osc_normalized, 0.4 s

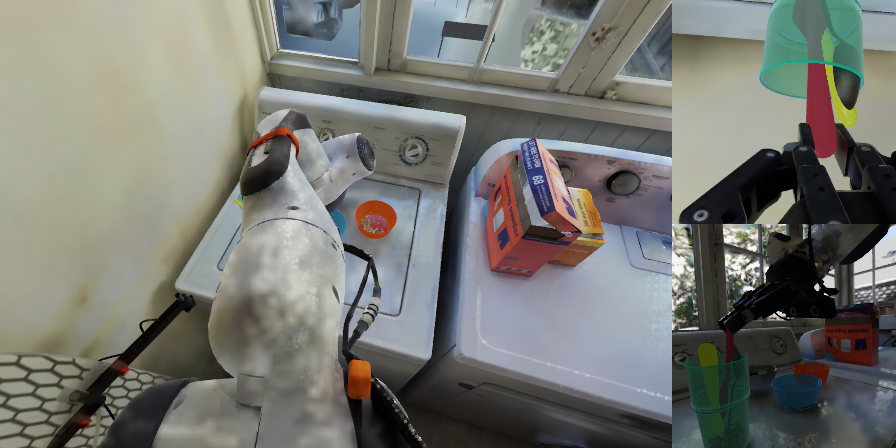R 595 321 198, 6 81 -58, -100 1 -9, 22. Camera 161 -36 769, 55 19 -81, 29 -96 -3

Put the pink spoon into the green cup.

[0.006, 0.003, -0.044, 0.000, 0.000, 0.000, 0.20]
